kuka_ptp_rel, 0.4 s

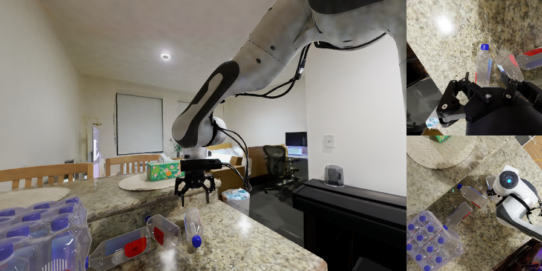R joints -5 2 2 -129 1 131 29, 524 -24 115, -2 -1 -100, 52 85 -2, 88. Camera 113 328 363, 72 -70 2, -70 -72 -2

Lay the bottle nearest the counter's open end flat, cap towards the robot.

PTP_REL {A1 -0.07, A2 -0.04, A3 0.01, A4 -0.04, A5 0.17, A6 -0.05, A7 -0.23}
